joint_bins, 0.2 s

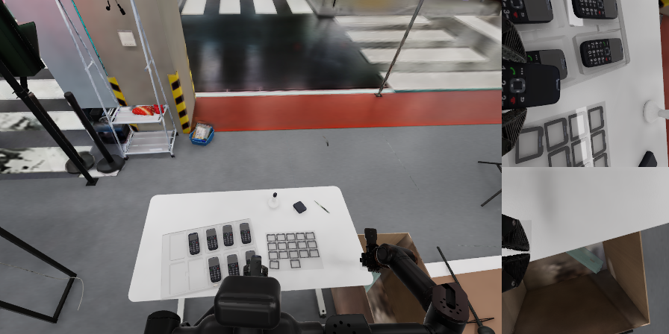R joints -84 -90 105 -97 -112 46 -41, 337 -590 83, 18 -34 -92, -24 -93 29, 3. L joints -1 13 -50 -121 49 43 70, 352 -45 62, 71 -8 -70, -10 -100 1, 54. Camera -55 1 1279, 65 -2 -76, -3 -100 1

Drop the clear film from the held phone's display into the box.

130 125 130 151 156 127 159 0 128 128 128 128 128 128 128 82
